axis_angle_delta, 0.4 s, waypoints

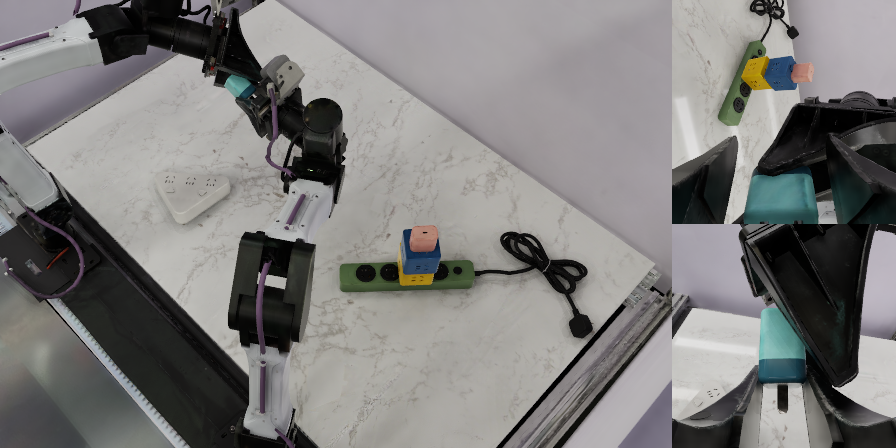R 339 92 316, -9 99 13, 98 7 17, 27. L 369 104 325, 64 -70 -32, -14 -52 84, 61. Camera -149 -602 1175, 40 40 -83, 71 -70 0

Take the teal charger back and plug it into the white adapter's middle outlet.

right position: 1.1 -0.7 0.6; rotation: 0.21 0.02 -0.98 2.7; gripper: 0.0
left position: -0.2 0.1 0.0; rotation: -0.21 -0.46 -0.87 0.9; gripper: 6.2
